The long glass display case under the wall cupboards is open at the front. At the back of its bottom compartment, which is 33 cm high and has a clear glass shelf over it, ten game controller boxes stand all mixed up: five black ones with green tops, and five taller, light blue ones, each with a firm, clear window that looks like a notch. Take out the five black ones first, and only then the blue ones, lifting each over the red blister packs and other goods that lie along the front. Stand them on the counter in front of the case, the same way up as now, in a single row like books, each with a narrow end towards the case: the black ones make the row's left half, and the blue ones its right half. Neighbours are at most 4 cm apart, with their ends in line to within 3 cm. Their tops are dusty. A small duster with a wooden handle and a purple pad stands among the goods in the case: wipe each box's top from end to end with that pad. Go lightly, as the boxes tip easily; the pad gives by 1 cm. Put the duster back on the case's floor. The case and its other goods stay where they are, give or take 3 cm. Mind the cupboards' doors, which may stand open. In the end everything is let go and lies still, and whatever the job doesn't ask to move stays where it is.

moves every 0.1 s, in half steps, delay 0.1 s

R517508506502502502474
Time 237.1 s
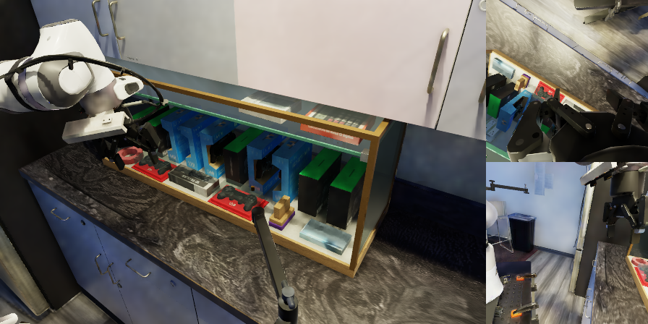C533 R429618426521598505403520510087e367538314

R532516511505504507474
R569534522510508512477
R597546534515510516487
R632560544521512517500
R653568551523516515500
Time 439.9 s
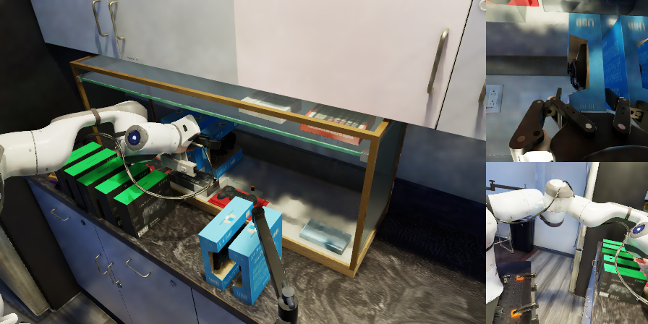C533 R464653516549548573417500556081e346605403

R498494500
R498494500
R498496498
R498496498
R498496498
R498496498
R498496498
R498496498
R498498498
hold
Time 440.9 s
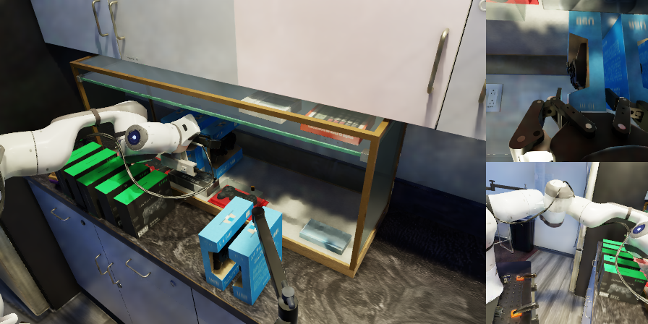C533 R464652517549548573417501556081e346606403

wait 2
R497500497500500500460
R497500497500500500460
R497502497500500500460
R497502497500500500460
R497502497500500500460
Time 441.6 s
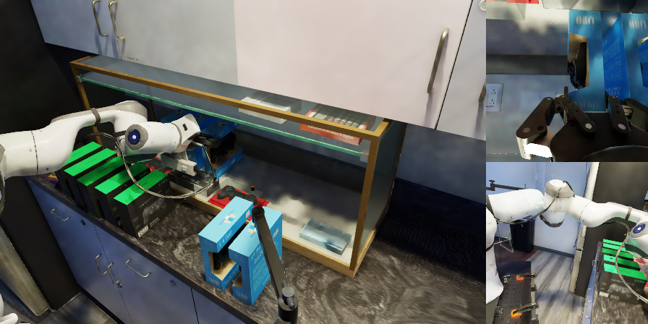C533 R464652517549548573417500556057e346605403

R497502497500500500460
R496502499500500500460
R496502499500500500460
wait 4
R495488493505500497490
R491472484510500494490
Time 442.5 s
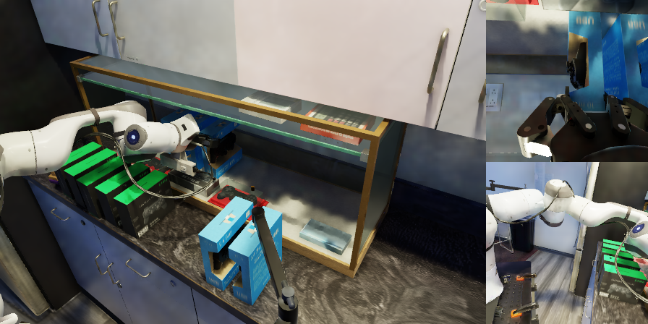C533 R464652516549548573417500556055e345605402

R486450470517500489490
R482430459520502486490
R485410449518504485490
R488402442516504485490
R493400429513504489490
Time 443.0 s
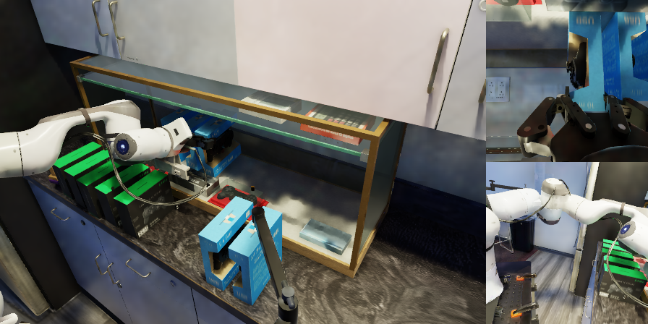C533 R461646510553539575419499558055e338604400

R494402417510504492490
R491410393504502499490
R483416375500498502490
R478430352495494505490e426416428
R471444336492492506490e426410418
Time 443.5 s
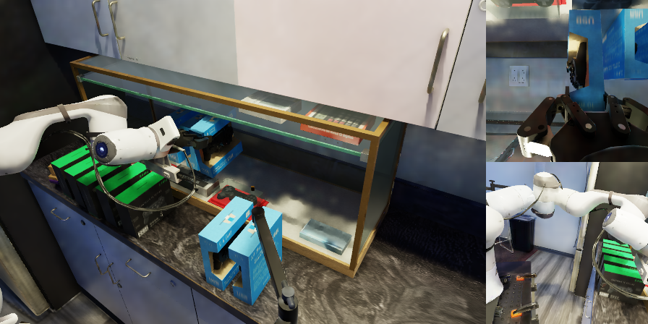C533 R460634491559536573422501563055e325597393

R470454333492490508490
R469460335494490507490
R471462346497490505490
R473462355499492504490
R479462376502492502490
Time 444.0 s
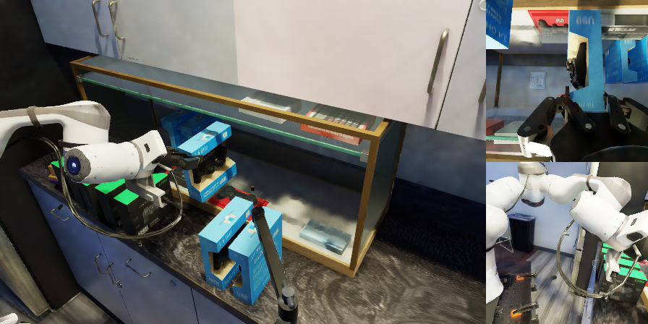C533 R456633458556543570421502562055e314586379

R480462395504492501490
R486462417504492499490
R493462431505492497490
R499466442505492497490
R503470449505494497490
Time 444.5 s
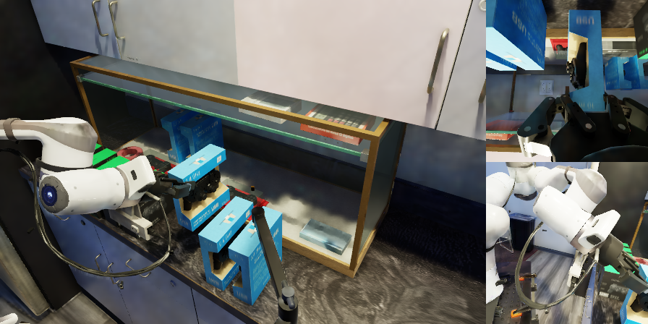C533 R453637435554548569421501561054e308580369

R509480459505494497490e498500498
R515488469505494497490e505502507
R520498482507494497490
R527504490507494495490
R534512502508496494490
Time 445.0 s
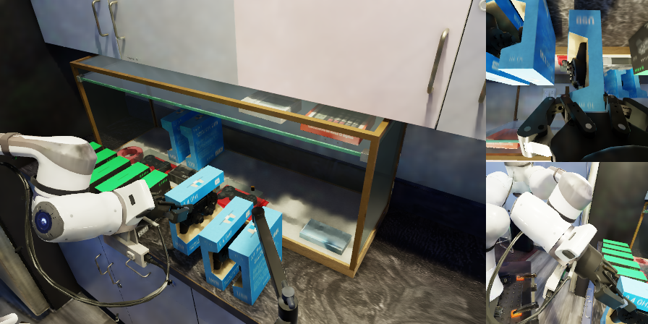C533 R451646423550552569419500559054e308579368

R539518507508498494490
R540516513510498492490
R539512517510498492490
R538500521512500490490
R538490523512500490490
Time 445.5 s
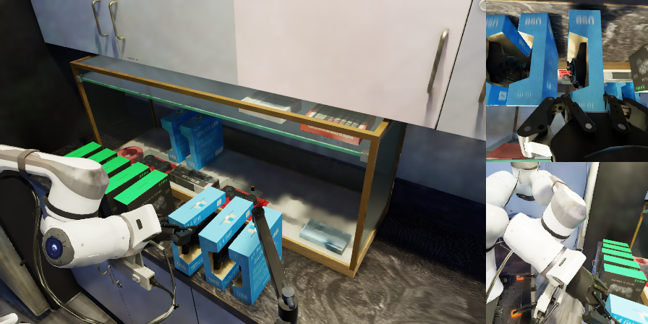C533 R452659419549554568418500558054e312580374

R534480524510500492490e528496523
R530476523508498494490e525494518
R529472525507498495490
R529470525507500495490
R529470525509500496490
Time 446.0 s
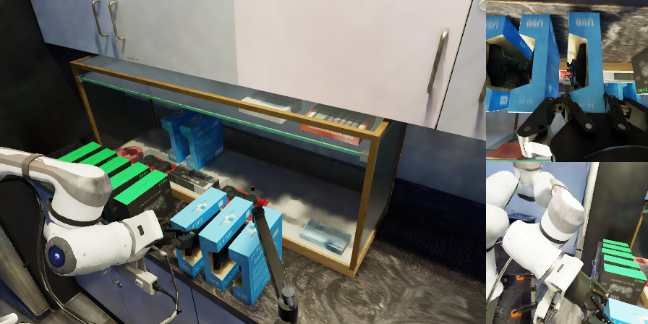C533 R453661418550552569418501558054e314580376

R529470525509500496490
R527470525507500495490
R524470522507500495490
R517474516505500495490
R508480510
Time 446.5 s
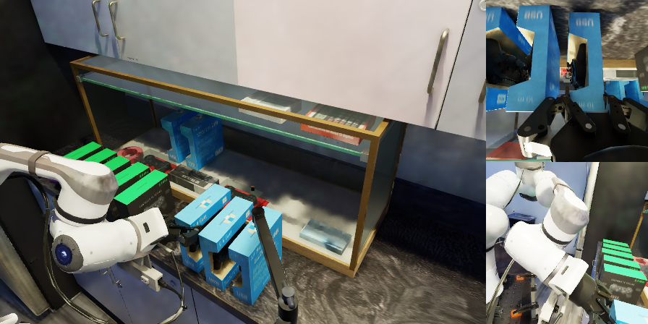C533 R456660421550551570418500558054e316580378

R502486502
R498490498
R497494497
R495496497
R493500496
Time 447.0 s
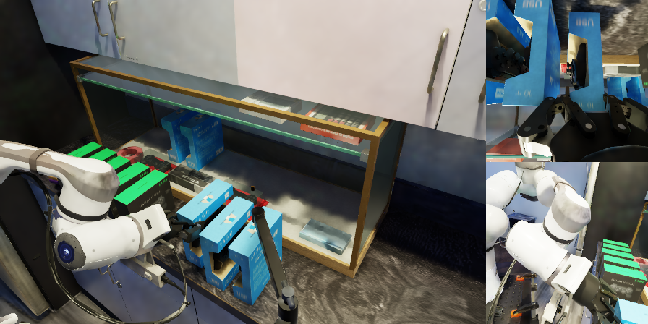C533 R458658422551549571418500558054e317579378

R492500498
R493502496
R495500497
R497500495
hold
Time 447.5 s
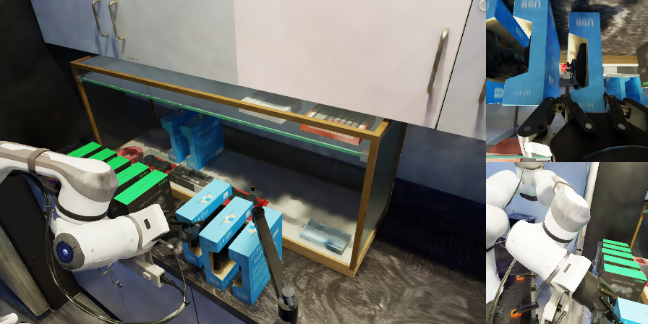C533 R457658422550549571418500558054e316579377

hold
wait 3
R500510498
R499518496
R495528493
R494536490
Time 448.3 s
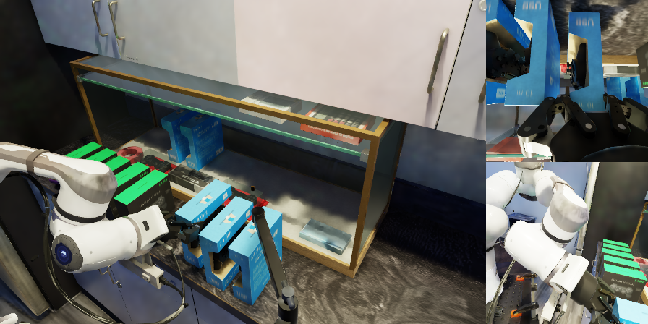C533 R456658421551549571418500558054e316579377

R497532493e515494507
R501524496e517488506
R504516499500500500514
R506512499500500502507
R504514499500500502507
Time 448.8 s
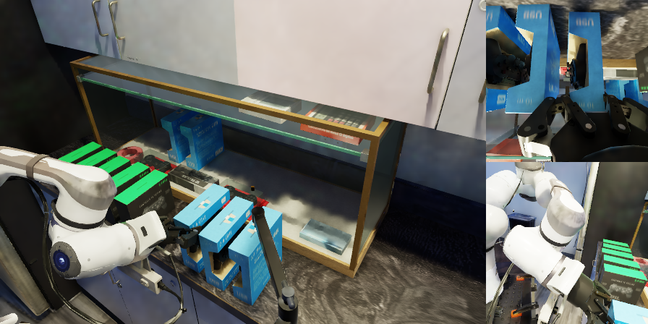C533 R455661420551548571418501558057e316580377

R504514499
R504514499
R502514500
R502512502
R501508504
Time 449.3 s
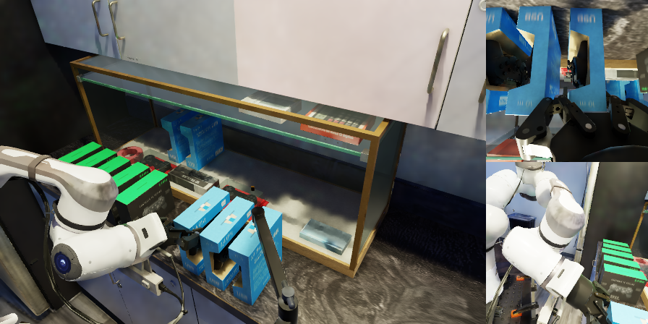C533 R456662420551549571418501558061e317579378

R501504504
hold
R498482498
R495464495
R492450490498500502505
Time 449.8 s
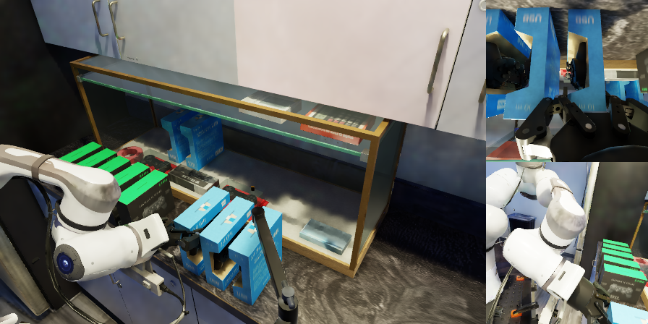C533 R456662420550549571418500558061e318577378

R487440487495500503505
R481442483495502505500
R478444481495502505500
R474448480494502507500e464478443
R474448480494502507500e464480443
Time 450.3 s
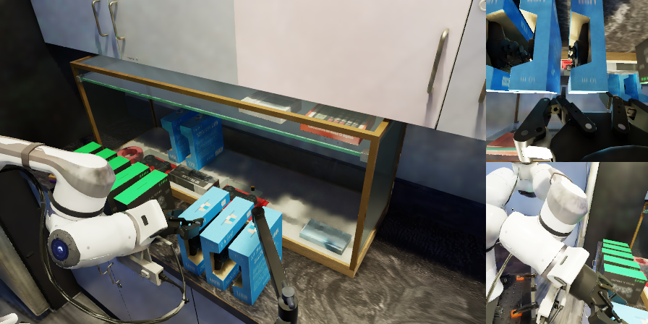C533 R457652420550549572417501556066e316575374

R475454494492502506500
R474460508493500505500
R473470527491500504515
R477472540489498504515
R478476552489498504511
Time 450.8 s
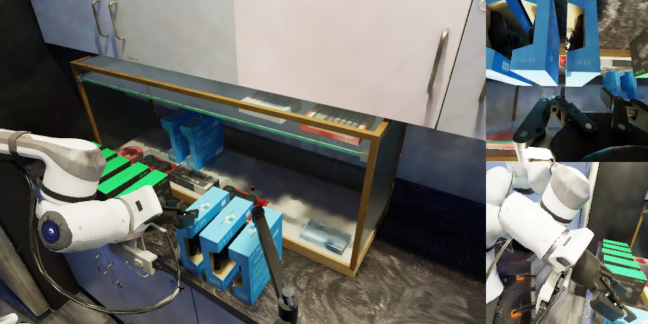C533 R454645420548552571416502555074e313573369

R481476557489498502500
R480480582487498501500
R475486603484496500500
R469492637483498502500
R468494659483498502500
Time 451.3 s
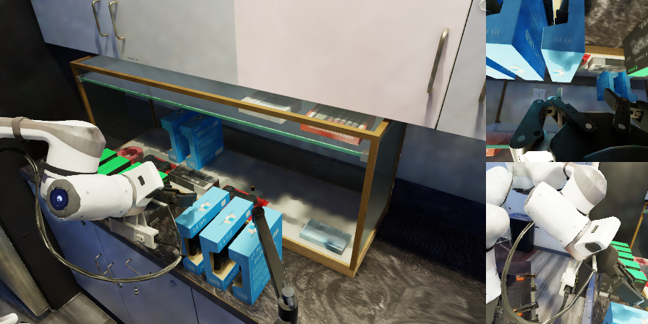C533 R451642434544557570414505550080e313573369

R469500673487502501500
R470502680491504502500
R468508681497508503500
R466512681502510502500
R466518679506512501500
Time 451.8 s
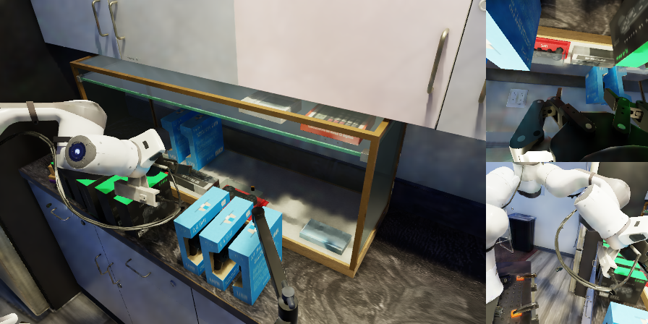C533 R444643466540561568412504548080e317577376

R468526679509514498500
R470532672510514494500
R473540666510514492500
R475544646510514490500
R477546628511516488500
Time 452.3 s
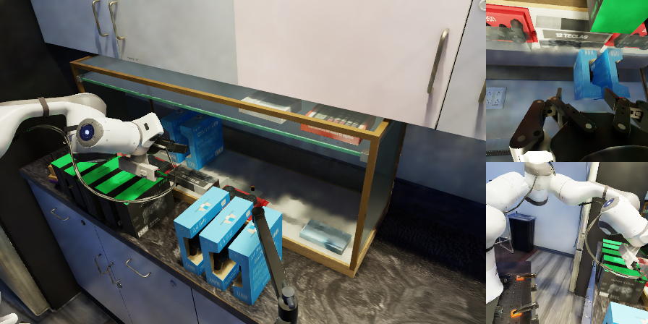C533 R437644498542556572414499551080e322586386

R481546604511514488500
R481544586508512490500
R485538556506510491500
R489534532504508493500
R491528514501506494500
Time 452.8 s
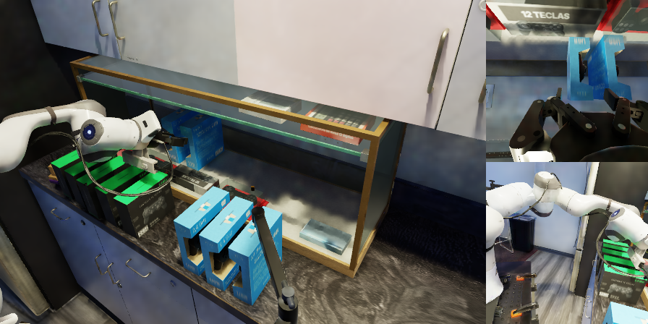C533 R435647515547550573416499555080e326598393

R488526506501506496500
R487526503
R485526503
R485526501
R490520500
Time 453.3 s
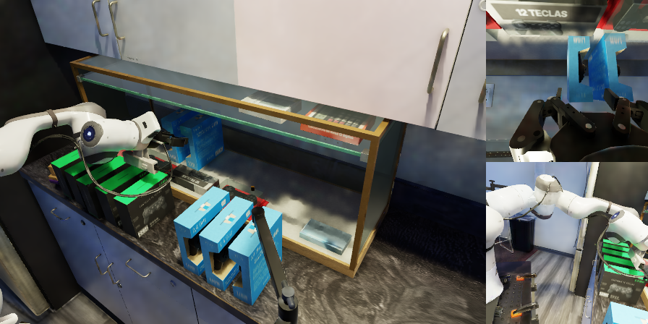C533 R435649516549549572417499556080e326601394

R492512498
R495502497
R497494497
R500490498
R500490498
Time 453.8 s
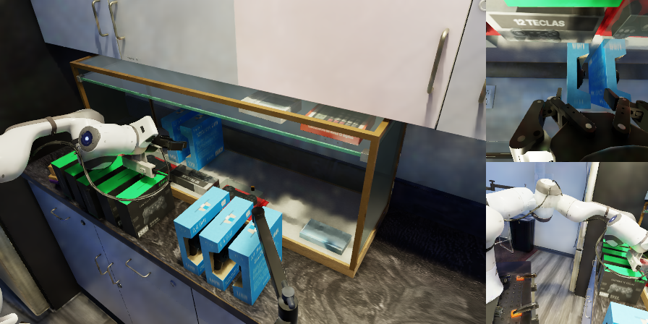C533 R434652516551548571418501558080e325605394

R501494496
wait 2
R497502497
R497502497
R497502497
R505502507
R511502517
R518502529
R524502538
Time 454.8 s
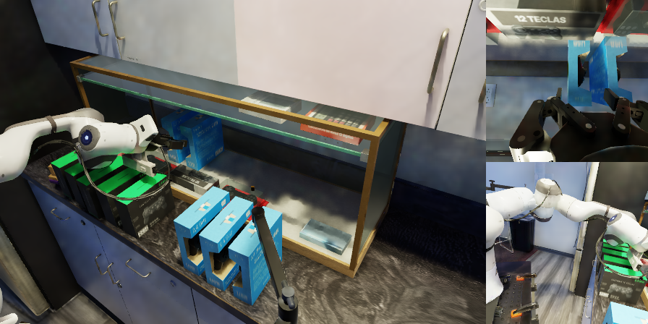C533 R435651516551548571418501558080e326604395

R531504546
R532508550
R533510553
R531512554
R531514554
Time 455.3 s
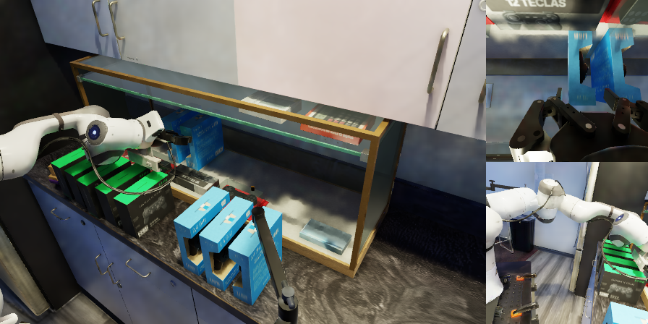C533 R439649521551548572418500558080e331605397

R531516554
R530518550
R527520545
R524522540
R519524535
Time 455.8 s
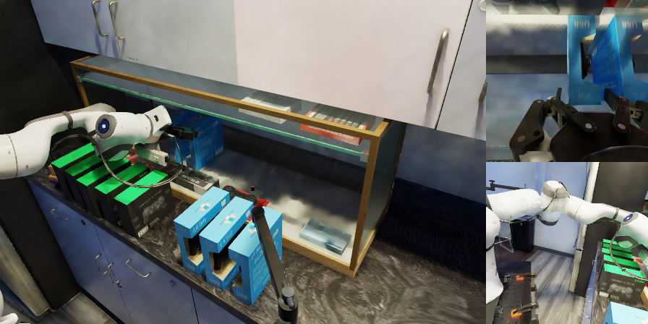C533 R443649527550548572418499558080e337606400

R514524528
R511524523
R510522519
R509522516
R509522514
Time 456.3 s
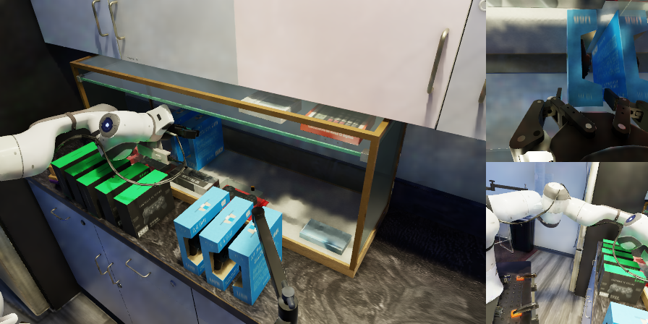C533 R444649529550548572418499557080e340608401

R509522514
R510520512
R506514508
R503508505
hold
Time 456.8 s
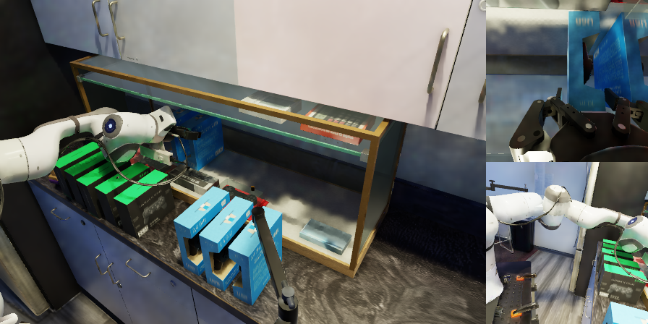C533 R445652531550549571418500557080e342611402

R498494500
R498492498
R501492496
R501492496
R501492496
R501494496
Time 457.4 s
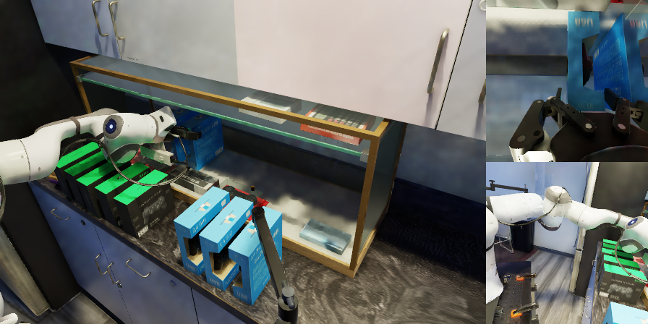C533 R445652532550549572418501557080e342611402

R499496496
R499498496
R499498496
R497500497
R497500497500500502460
R497500497500500502460
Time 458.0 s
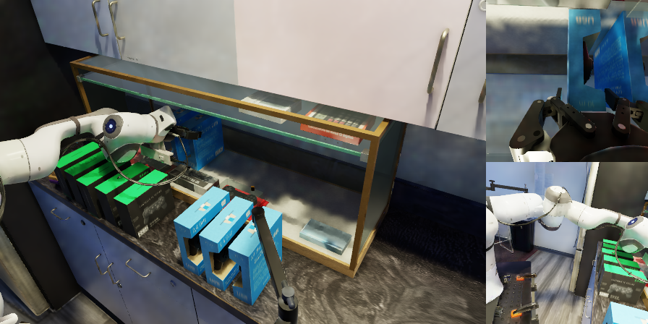C533 R445652532550548572418501557079e342611402

R497500497500500502460
R497500497500500500460
R497502497500500500460
R497502497500500500460
R498502498500500500460
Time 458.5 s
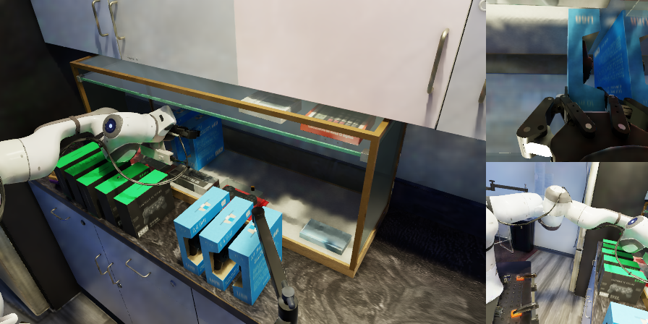C533 R445651532550548572418501557056e342611402

R498502498500500500460
hold
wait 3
R496490491505500497490
R490478481510500494490
R486460470515502489490
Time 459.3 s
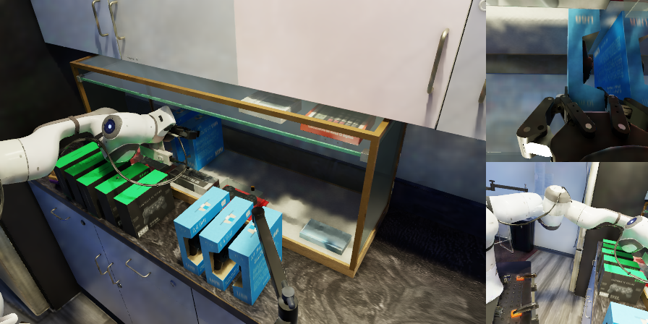C533 R445651531551548572418500558056e341611402

R484442462518504485490
R490426455518506484490
R499414451516508483490
R508410444514510485490e453484479
R515412442511512486490
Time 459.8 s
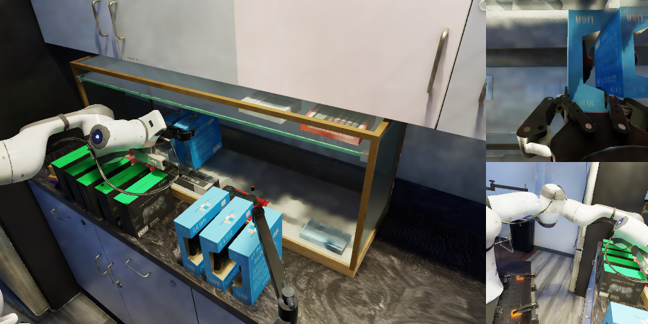C533 R442645523556538574420499560056e333609399

R520412420509512488490
R521408404506512491490
R516414383503506495490
R508424373500502500490
R496440380497494503490
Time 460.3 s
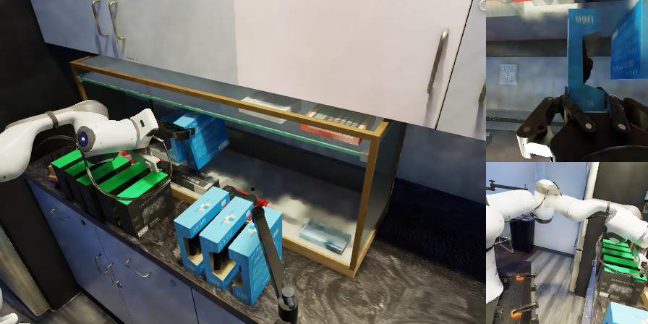C533 R447635506564533569426502567056e324605394

R488450391497492505490
R483456404499490506490
R482456416501490504490
R481452422502490502490
R482448426503490503490
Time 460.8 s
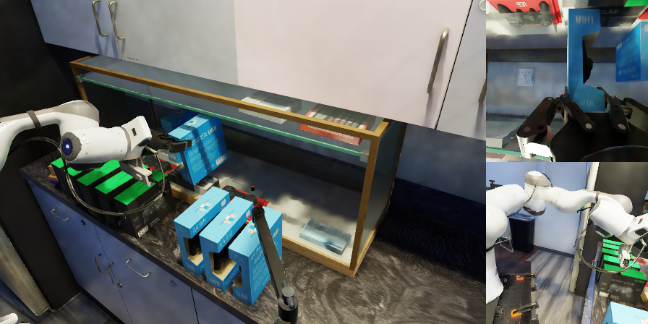C533 R446634484562540567426503567056e313597384

R479444430506490501490
R478444432506490501490
R476442433506490501490
R476442433508490502490
R476442433508490500490e465470439
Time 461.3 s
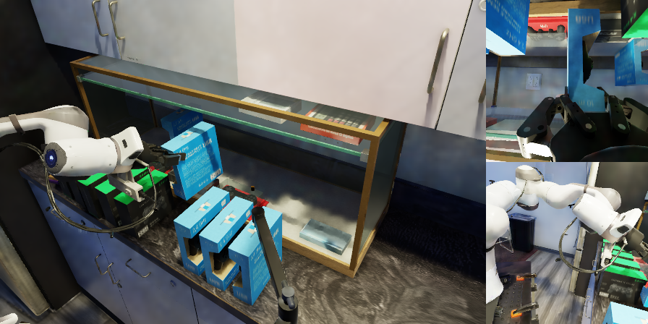C533 R443634466560544567424504565056e305592375

R474444433508492500490
R474446435508492500490
R473450437508490500490
R476458441508490500490
R482464443508488500490
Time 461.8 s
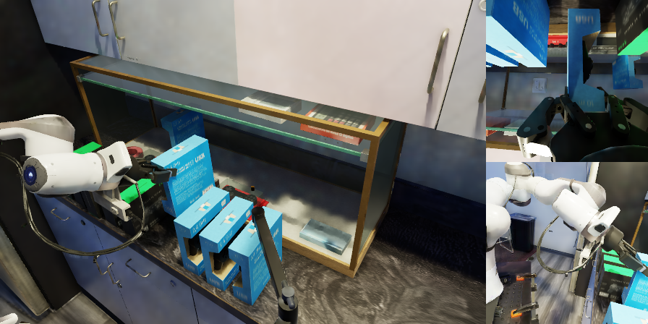C533 R439636449558547567423503564056e299589364

R490476453506488501490
R498486463508488502490
R507498479508490502490
R514504493508492500490
R517512506509492498490
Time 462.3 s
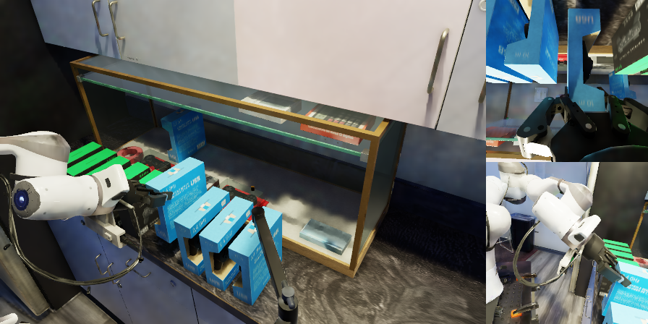C533 R437645435552553567420502560056e297587359

R523520515509494498490
R526516522511496496490
R529512525512496494490
R528498529514496493490
R527486533514498493490
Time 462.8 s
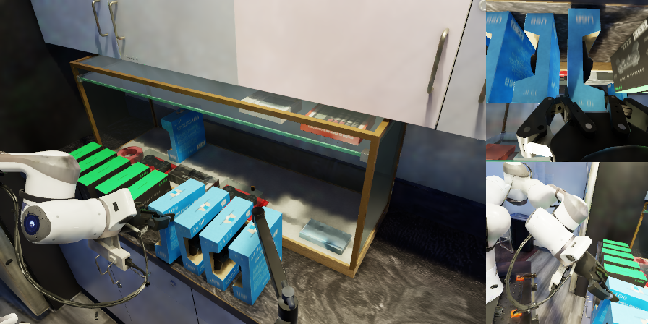C533 R437659430549556567419501559056e298588362

R523478534512498492490
R521474535510498494490
R521470535510498494490
R521468535510498494490
R523466536510498494490
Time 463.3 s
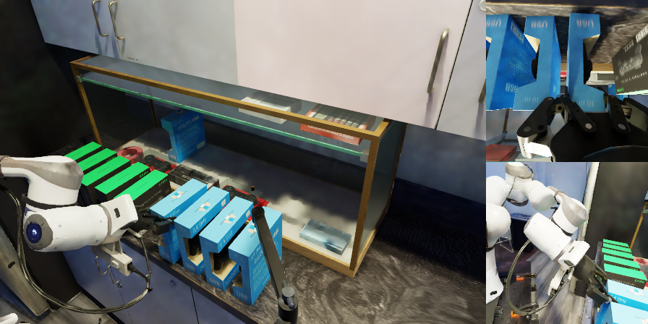C533 R437661430550555568419501559056e299589364

R523466536510498494490
R521466535510498494490
R520466529508498494490
R514470520505500495490
R506478510
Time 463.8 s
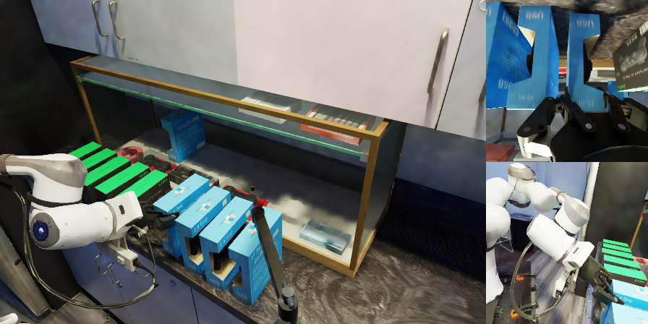C533 R440659434549552570418500558056e300591366

R502482502
R498488498
R497494497
R495498497
R493500496
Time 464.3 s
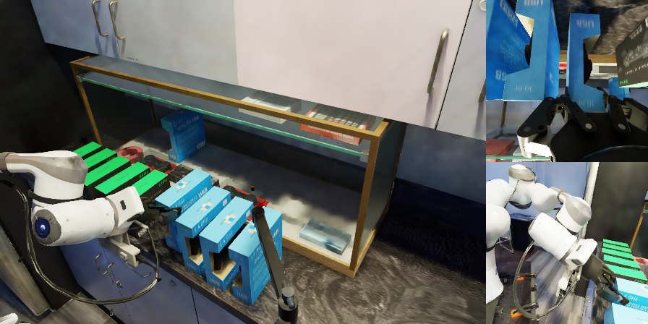C533 R441657435550550570418501558056e300593367

R493502496
R493502496
R495504495
R495504493
R497502495
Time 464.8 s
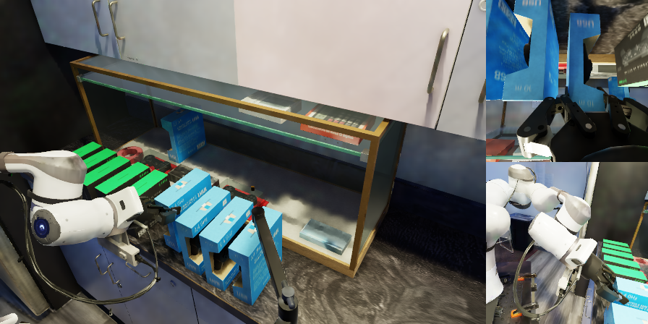C533 R440656435550550570418500558055e299592367

R498502498
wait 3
R497512495
R496522491
R493532486
R491538486
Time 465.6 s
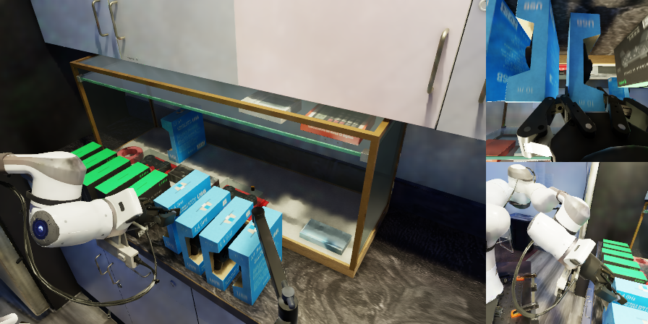C533 R440657434550551570419500558055e299592366

R492532490
R495522495
R498510500501496496514
R500506500501496494507
R500504500501496494507
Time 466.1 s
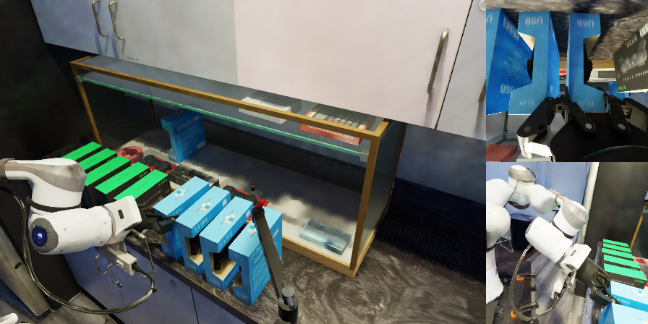C533 R439661432550552570419499559058e299593366

R500506500
R500510498
R500510498
R500510498
R502506498
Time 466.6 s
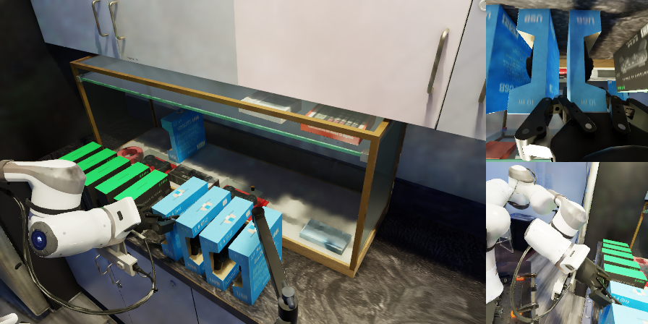C533 R439661433550550571418500558062e298593366

hold
R504500501
R504498501
R502484498498502502500
R501468496
